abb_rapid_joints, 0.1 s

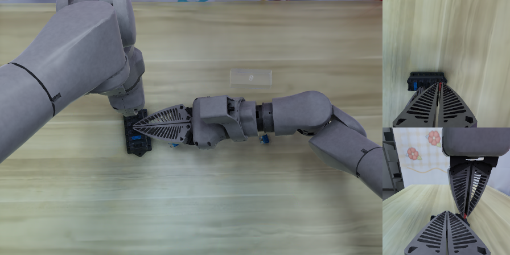R joints -29 -54 -104 -65 70 38 53, 249 -70 46, 18 95 -28, 98 -18 0, 0. L joints -17 -18 140 -45 107 -39 56, 293 -60 52, 1 0 -100, 100 -4 1, 4. Base. Camera 35 -121 786, 25 -7 -96, -19 -98 2
T_ROB_R: MoveAbsJ [-28.7,-54.4,-104.4,-65.0,69.6,38.3,52.7], vmax, fine, tool0;
T_ROB_R: g_MoveTo 0.0;
T_ROB_L: MoveAbsJ [-17.2,-18.2,140.4,-45.3,107.3,-38.8,56.2], vmax, fine, tool0;
T_ROB_L: g_MoveTo 3.9;
Set_base [0.0,0.0,0.0];

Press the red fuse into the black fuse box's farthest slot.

T_ROB_L: MoveAbsJ [-16.7,-18.3,140.5,-45.0,107.4,-38.7,56.0], vmax, fine, tool0;
T_ROB_L: g_MoveTo 1.4;
Set_base [-0.2,-0.2,0.0];
